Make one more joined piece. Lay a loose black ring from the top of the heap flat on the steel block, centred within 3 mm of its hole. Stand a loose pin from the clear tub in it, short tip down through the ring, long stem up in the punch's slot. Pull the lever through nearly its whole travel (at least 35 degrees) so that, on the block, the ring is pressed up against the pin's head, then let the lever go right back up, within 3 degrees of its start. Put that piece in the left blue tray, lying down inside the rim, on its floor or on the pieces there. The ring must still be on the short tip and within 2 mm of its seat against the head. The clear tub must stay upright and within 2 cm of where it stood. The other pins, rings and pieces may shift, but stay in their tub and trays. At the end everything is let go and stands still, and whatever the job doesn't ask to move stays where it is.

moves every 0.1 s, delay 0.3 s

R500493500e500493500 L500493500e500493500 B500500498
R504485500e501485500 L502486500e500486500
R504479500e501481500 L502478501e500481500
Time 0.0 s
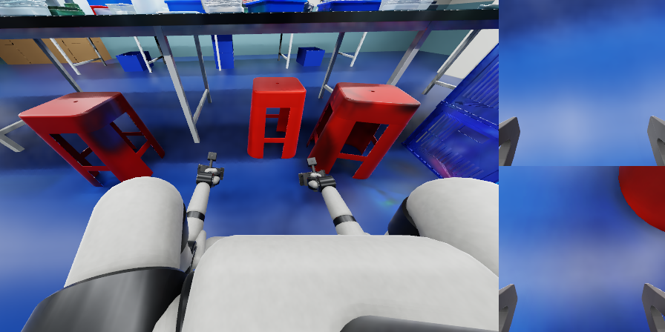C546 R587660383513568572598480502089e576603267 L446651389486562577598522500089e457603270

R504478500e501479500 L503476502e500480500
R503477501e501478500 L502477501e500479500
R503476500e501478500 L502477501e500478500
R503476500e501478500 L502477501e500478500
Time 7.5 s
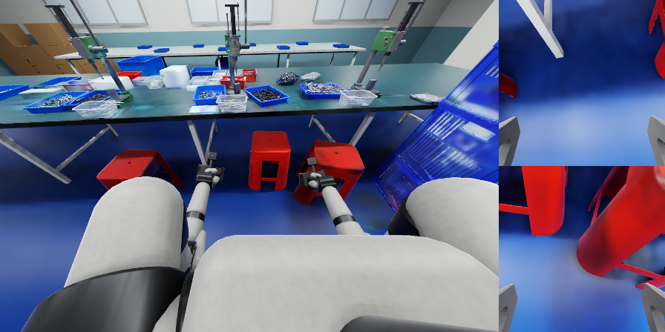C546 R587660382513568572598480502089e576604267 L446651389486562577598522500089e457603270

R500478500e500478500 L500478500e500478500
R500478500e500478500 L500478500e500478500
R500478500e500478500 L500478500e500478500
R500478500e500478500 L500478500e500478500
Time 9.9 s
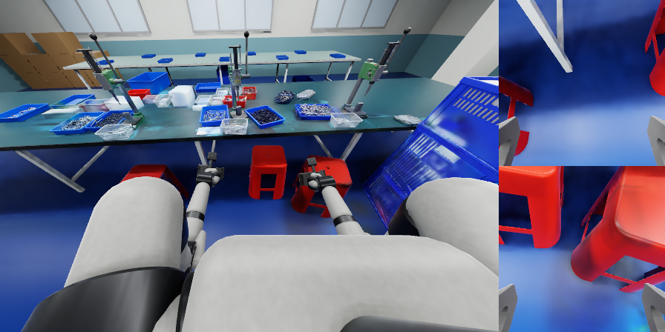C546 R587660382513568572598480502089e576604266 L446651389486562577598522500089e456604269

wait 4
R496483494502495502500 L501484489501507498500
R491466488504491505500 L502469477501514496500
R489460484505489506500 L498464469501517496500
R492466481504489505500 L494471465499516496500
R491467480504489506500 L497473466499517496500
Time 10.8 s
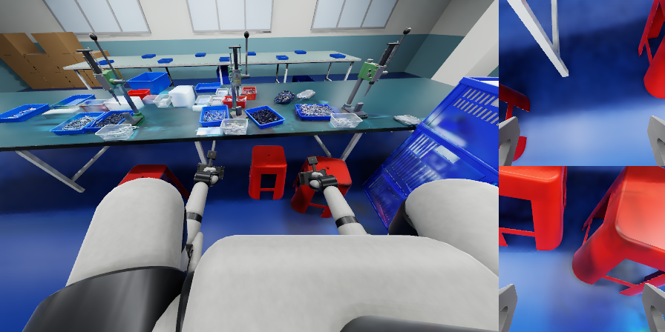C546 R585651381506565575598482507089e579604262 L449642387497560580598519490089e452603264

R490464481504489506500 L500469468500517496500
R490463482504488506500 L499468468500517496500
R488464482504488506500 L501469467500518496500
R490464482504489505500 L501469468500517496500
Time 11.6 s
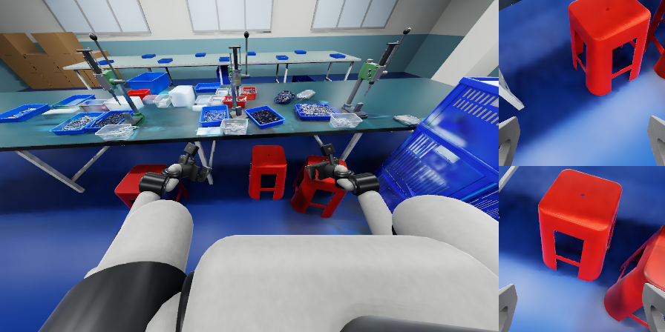C546 R578619368472552581593494536089e592602244 L447614362542555572584507446089e431595241

R488463483504488506500e511491489 L503467469501518495500e491486485
R488461483505488506500e511491491 L501466469501517495500e491486487
R487460483505488505500 L499468469500517496500
R491477490503493503500 L499483482499510497500
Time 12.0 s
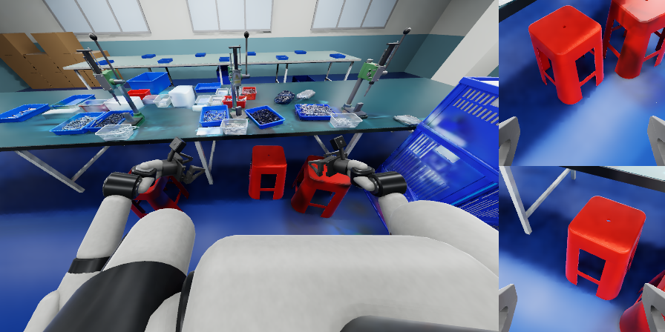C546 R574603362456543579587499549089e596600240 L449599350563550560567503426089e427591234

R496493497501497501500 L498496495
R498501499
hold
hold
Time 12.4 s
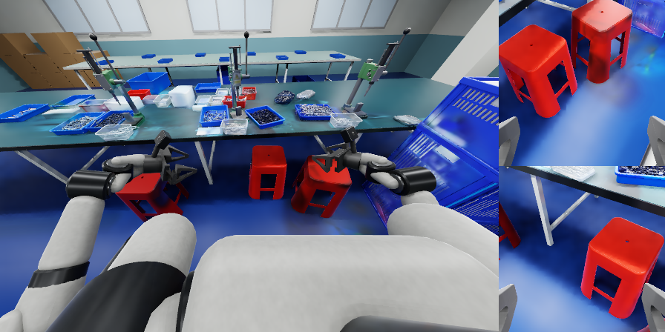C546 R571593358447538575582500558089e600596238 L449590342573547550556501417089e425588232

hold
hold
hold
hold
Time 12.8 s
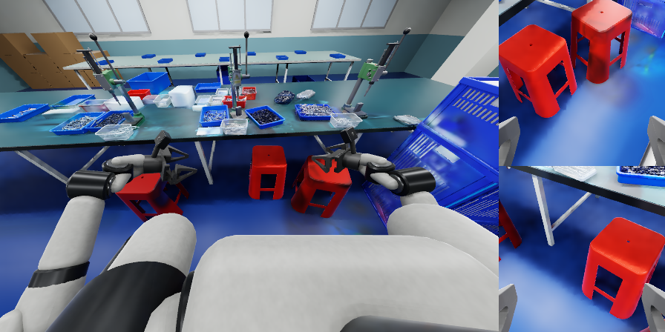C546 R571593357446538575581500558089e600596237 L449590342573547550556501417089e425588232

hold
B505501500
B510501500
B515501500
B518502500
B519502500
B519502500
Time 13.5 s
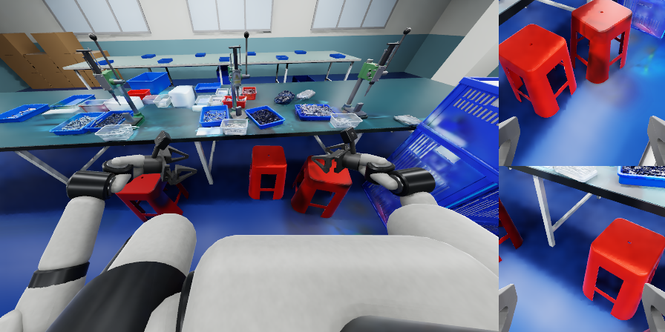C546 R571594357446538575581500558089e600597237 L448591342573547549556501417089e425588232

B519502500
B519502500
B519503500
B519503500
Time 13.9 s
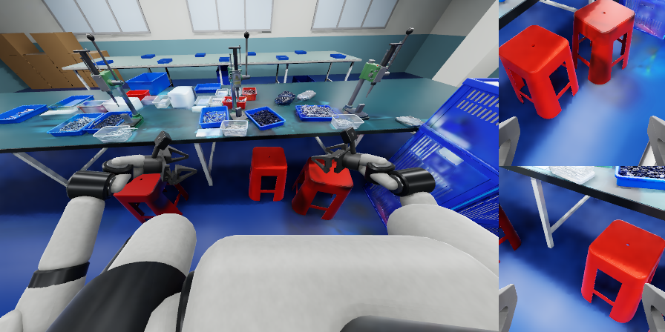C546 R571594357446538575581500558089e600597237 L448591342573547549556501417089e425588232

B518503500
B518502500
B518502500
B519502500
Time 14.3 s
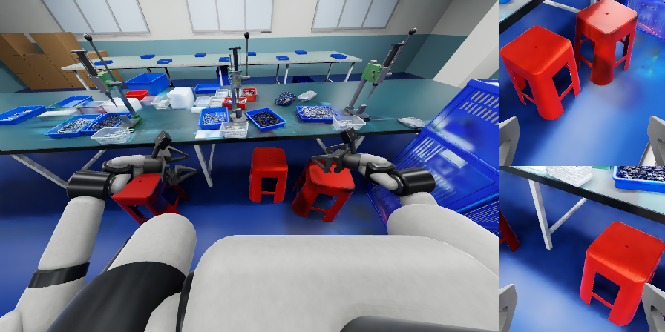C546 R571594357446538575581500558089e600597237 L448591342573547549556501417089e425588231

B519502500
B519502500
B519502500
B519502500
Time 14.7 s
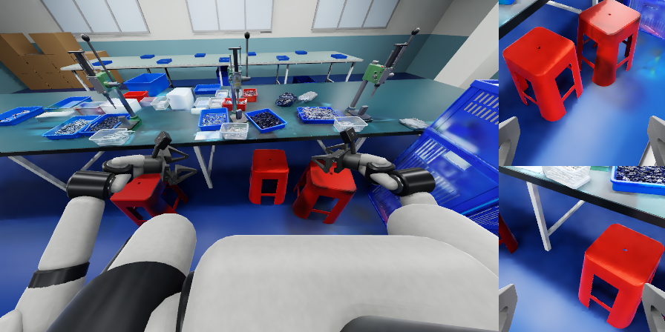C546 R571594357446538575581500558089e600597237 L448591342573547549556501417089e425588232

B519503500
B519503500
B519503500
B519502500
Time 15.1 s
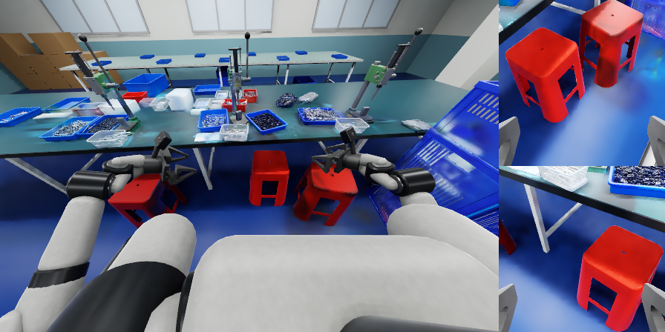C546 R571594357446538575581500558089e600597237 L448591342573547549556501417089e425588232

B519502500
B519502500
B519502500
B519502500
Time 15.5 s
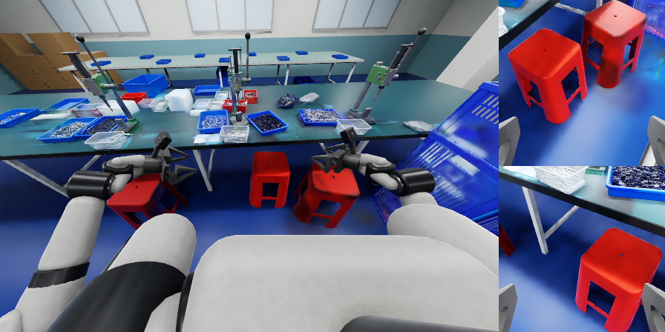C546 R571594357446538575581500558089e600597237 L448591342573547549556501417089e425588232

B519502500
B519502500
B519502500
B519503500
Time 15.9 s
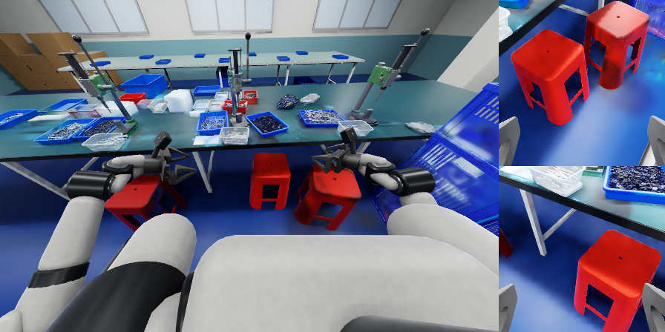C546 R571594357446538575581500558089e600597237 L448591342573547549556501417089e425588232

B519503500
B518503500
B518502500
B518502500
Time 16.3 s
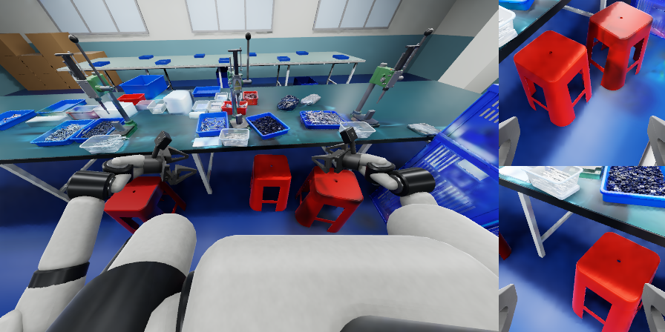C546 R571594357446538575581500558089e600597237 L448591342573547549556501417089e425588232

B519502500
B519502500
B519502500
B519502500
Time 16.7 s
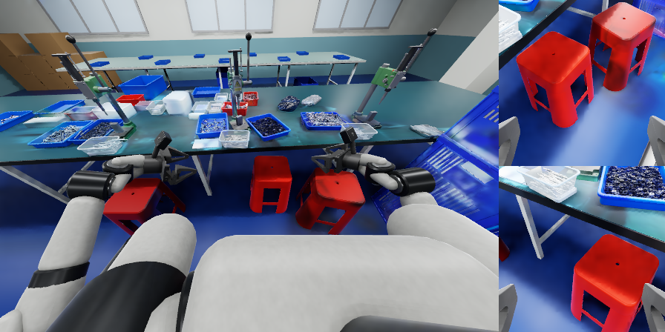C546 R571594357446538575581500558089e600597237 L448591342573547549556501417089e425588232

B519502500
B519503500
B519503500
B519503500
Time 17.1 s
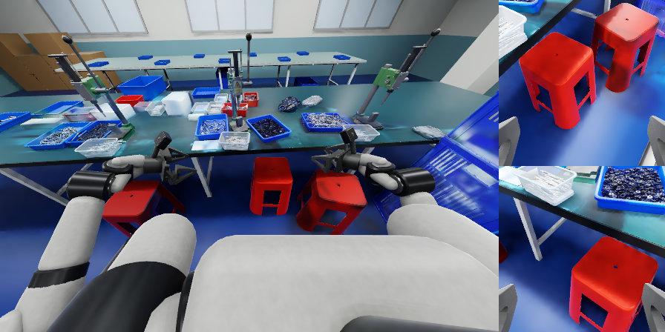C546 R571594357446538575581500558089e600597237 L448591342573547549556501417089e425588232

B519502500
B519502500
B519502500
B519502500
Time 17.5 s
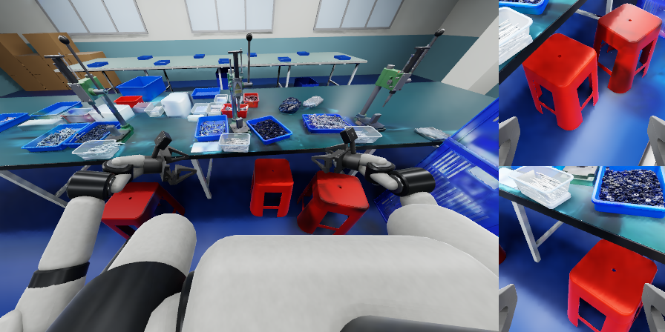C546 R571594357446538575581500558089e600597237 L448591342573547549556501417089e425588232

B519502500
B519502500
B519502500
B519502500
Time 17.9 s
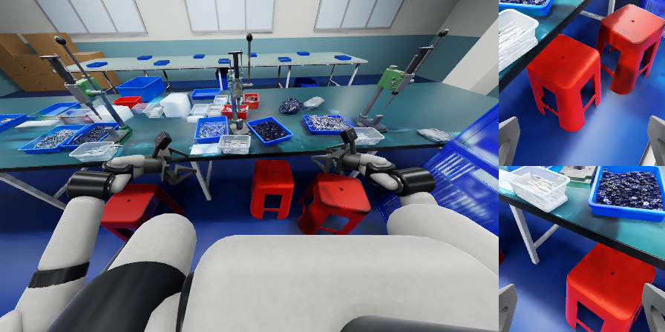C546 R571594357446538575581500558089e600597237 L448591342573547549556501417089e425588232

B519503500
B518503500
B518503500
B518502500
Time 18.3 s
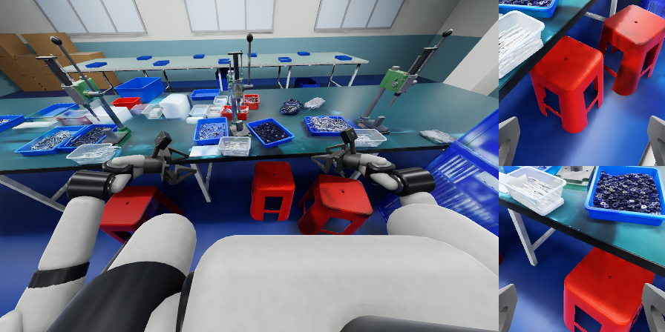C546 R571594357446538575581500558089e600597237 L448591342573547549556501417089e425588232

B519502500
B519502500
B519502500
B519502500
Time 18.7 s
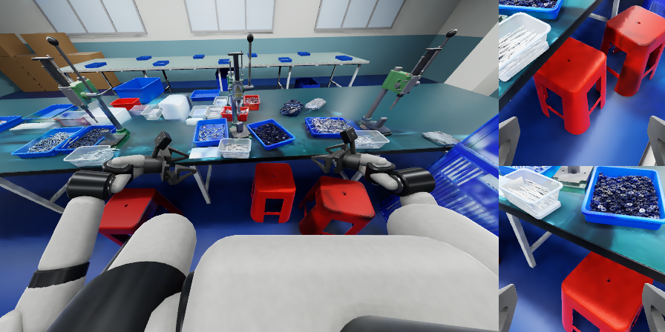C546 R571594357446538575581500558089e600597237 L448591342573547549556501417089e425588232

B519502500
B519502500
B519503500
B519503500
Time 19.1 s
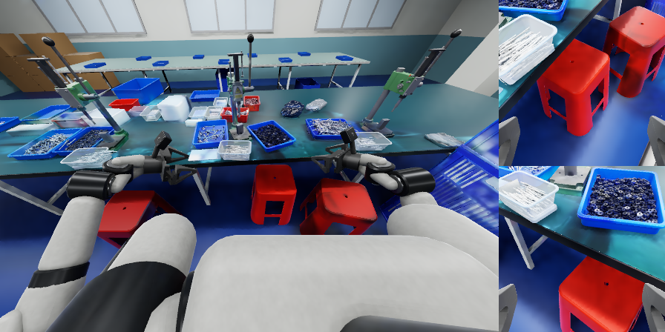C546 R571594357446538575581500558089e600597237 L448591342573547549556501417089e425588232

B519503500
B519502500
B519502500
B519502500
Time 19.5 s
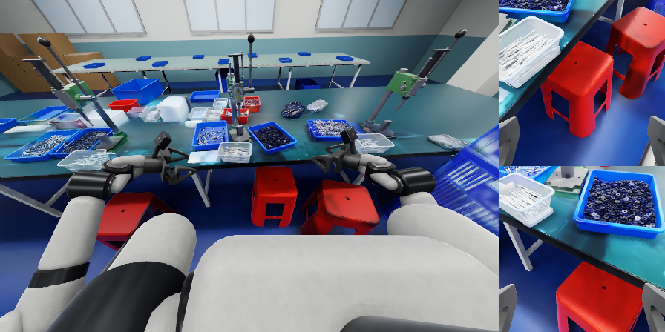C546 R571594357446538575581500558089e600597237 L448591342573547549556501417089e425588232

B519502500
B519502500
B519502500
B519502500
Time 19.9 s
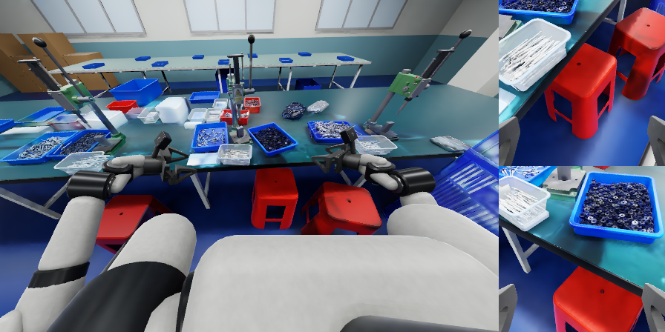C546 R571594357446538575581500558089e600597237 L448591342573547549556501417089e425588232

B519503500
B518503500
B518503500
B518502500
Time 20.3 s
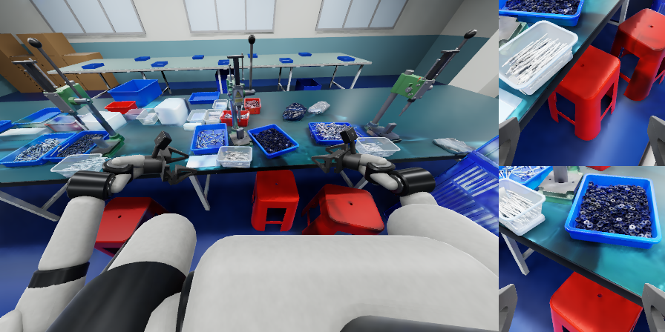C546 R571594357446538575581500558089e600597237 L448591342573547549556501417089e425588232

B519502500
B519502500
B519502500
B519502500
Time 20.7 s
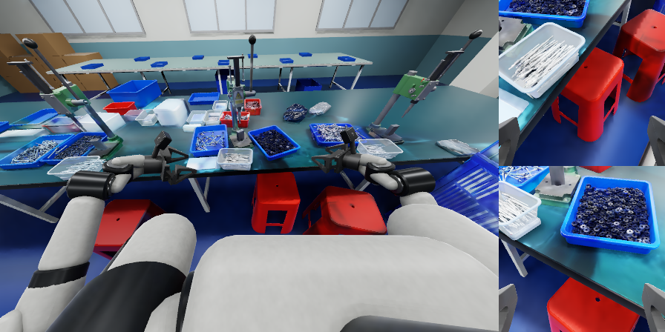C546 R571594357446538575581500558089e600597237 L448591342573547549556501417089e425588232

B519502500
B519502500
B519502500
B519503500
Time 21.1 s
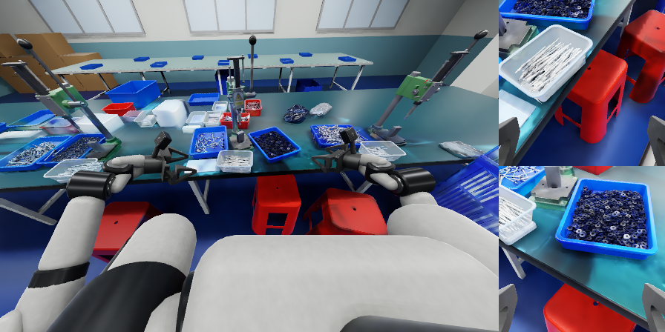C546 R571594357446538575581500558089e600597237 L448591342573547549556501417089e425588232

B519503500
B519503500
B519502500
B519502500
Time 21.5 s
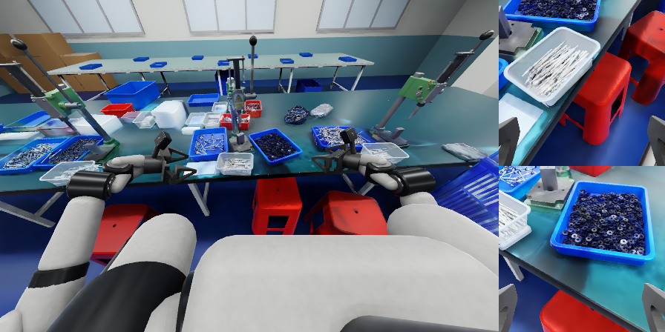C546 R571594357446538575581500558089e600597237 L448591342573547549556501417089e425588232

B519502500
B519502500
B519502500
B519502500
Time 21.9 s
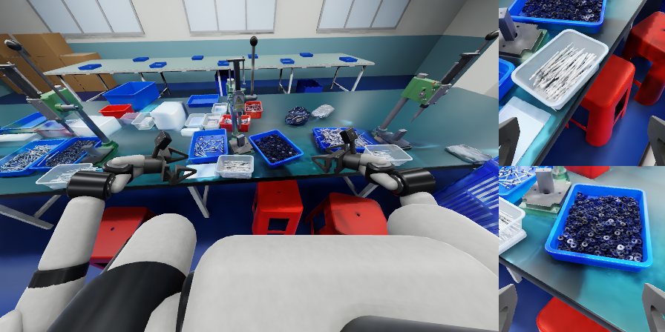C546 R571594357446538575581500558089e600597237 L448591342573547549556501417089e425588232

B519502500
B519503500
B518503500
B518503500
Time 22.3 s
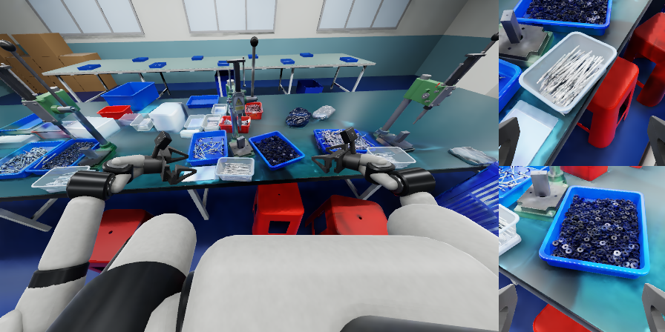C546 R571594357446538575581500558089e600597237 L448591342573547549556501417089e425588232

B518502500
B519502500
B519502500
B519502500
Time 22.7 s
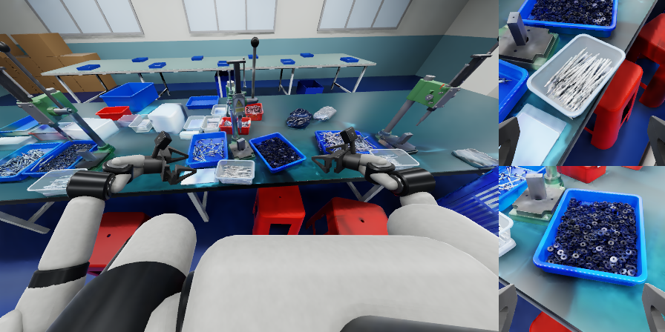C546 R571594357446538575581500558089e600597237 L448591342573547549556501417089e425588232

B519502500
B519502500
B519502500
B519503500
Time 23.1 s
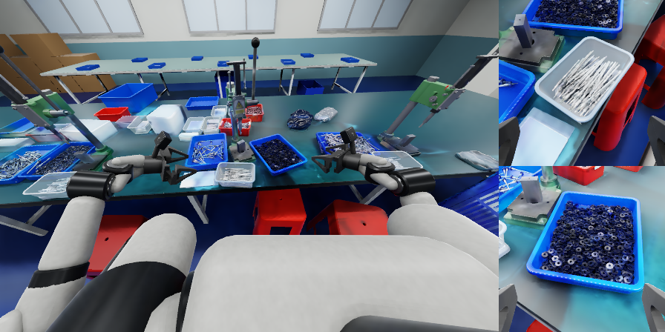C546 R571594357446538575581500558089e600597237 L448591342573547549556501417089e425588232

B519503500
B519503500
B519502500
B519502500
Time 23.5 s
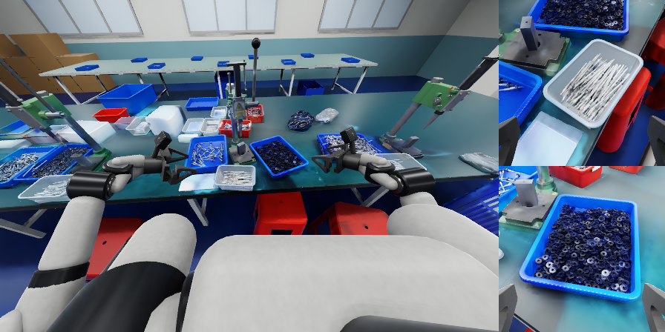C546 R571594357446538575581500558089e600597237 L448591342573547549556501417089e425588232

B519502500
B519502500
B519502500
B519502500
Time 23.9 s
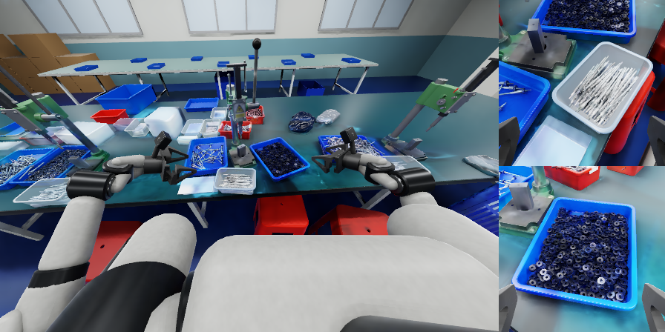C546 R571594357446538575581500558089e600597237 L448591342573547549556501417089e425588232

B519502500
B514502500
B509502500
hold
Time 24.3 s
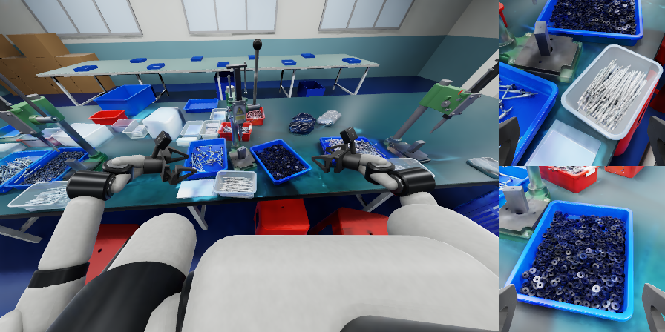C546 R571594357446538575581500558089e600597237 L448591342573547549556501417089e425588231

hold
hold
hold
R494505507499501499460 L508505501499503507460
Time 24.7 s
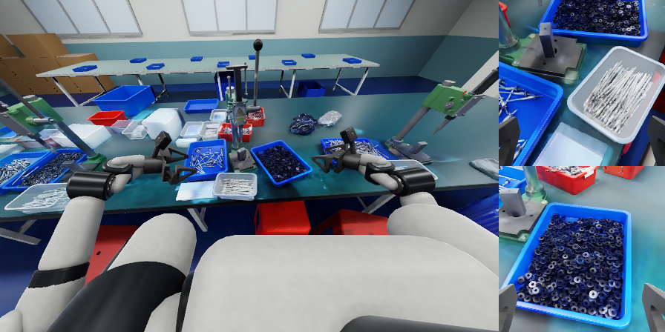C546 R571594357446538575581500558089e600597238 L448591342573547549556501417089e425587232

R487511513497501498460 L516511502497507513460
R486513517497502496460 L522514502495510517460
R490512517497503495472 L519514504496509518460
R489513516497503496488 L519512505497509518476
R489513517497503496500e508490521 L519513504496509517492e477462523
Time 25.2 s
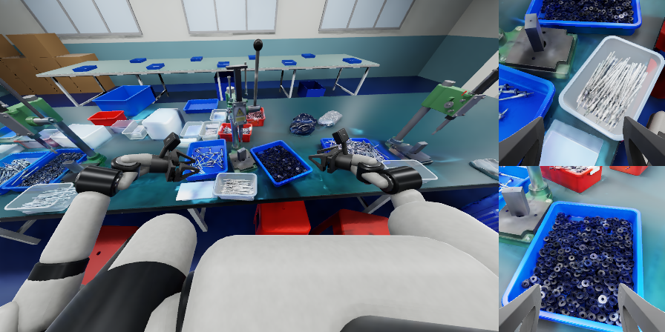C546 R565598361446540574581502559039e600596242 L454595342571558540548502412039e421582234

R489513518497502496500e508489522 L518512504496509517500e477456527
R489511517497502496500 L518512504496510518500
R489510518498502496500 L520511503496510517500
R489511518497503497500 L518509505497510518500
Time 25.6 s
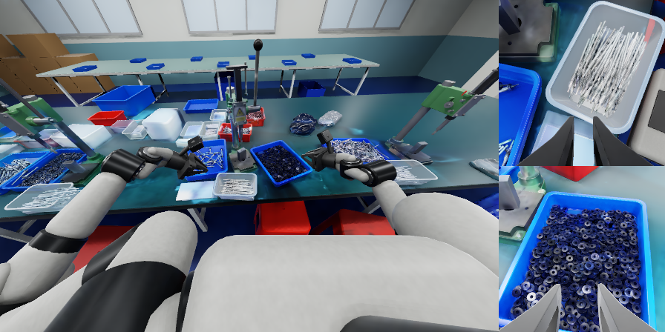C546 R559605367449547572582502557026e601595250 L461602344558576529536508407013e413569244

R489512518497503497500 L517507507498510518500
R488511518498503496500 L516503508499510519500e510494536
R489511517497502496500e493495523 L523500512500512519500e517513537
R489512517497502497500e492495522 L530499513500513518500e521512541
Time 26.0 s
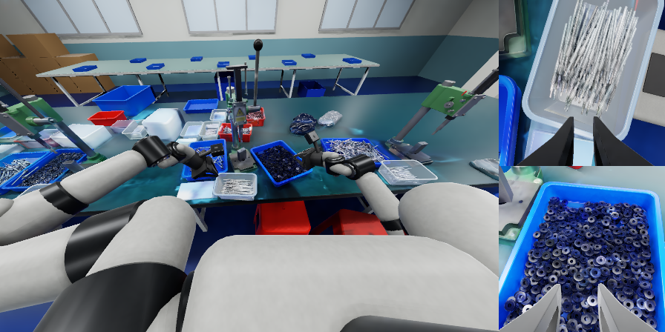C546 R552611373452552571583501556026e600593258 L468610343543589515523505403013e409554258

R493511515498503497500 L527499515500512517500e523505542
R495511511499502498500 L525498515500510515500
R498511507 L519502514499509516500
R500511506 L519506509498510515500
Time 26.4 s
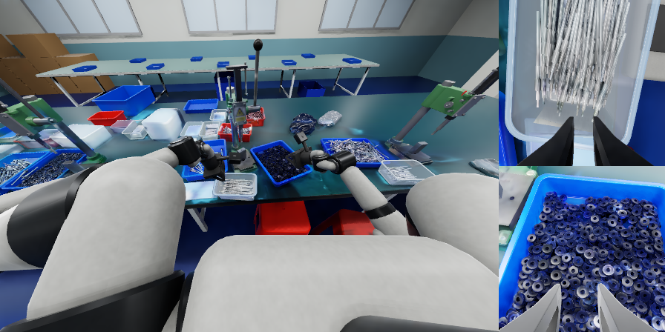C546 R547617379455556569584501554026e597593265 L477616343521598504505503400013e415554271

R499510504 L514510508499506509500
R500509503 L509510507501502503500e511496513
R501506503 L505511504e506495508
R500506502 L503509503
